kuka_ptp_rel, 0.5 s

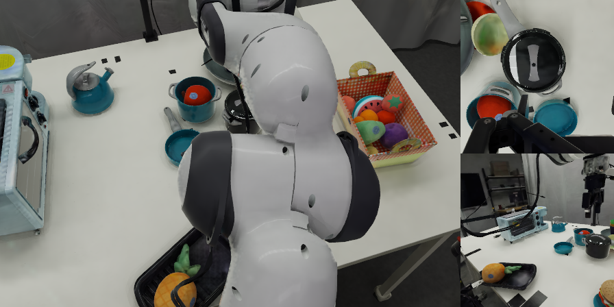R joints -32 41 18 -68 -10 107 -102, 697 -249 218, -1 4 -100, -100 5 1, 88. Camera 38 -3 926, 55 -16 -82, -28 -96 0

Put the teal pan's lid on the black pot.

PTP_REL {A1 0.05, A2 0.09, A3 0.01, A4 0.17, A5 -0.02, A6 -0.07, A7 0.03}
GRIP(88.3)
